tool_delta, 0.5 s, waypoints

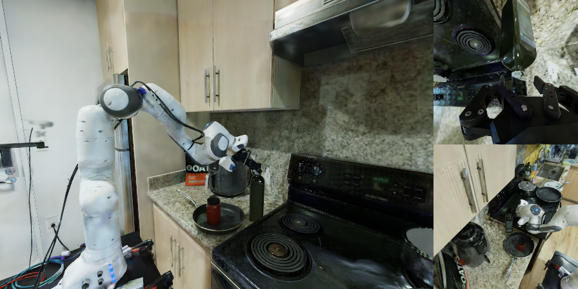R 204 268 881, 70 68 22, -31 1 95, 66. Camera 541, 0 15 99, 100 1 0

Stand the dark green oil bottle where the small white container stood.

R493499510500498501501
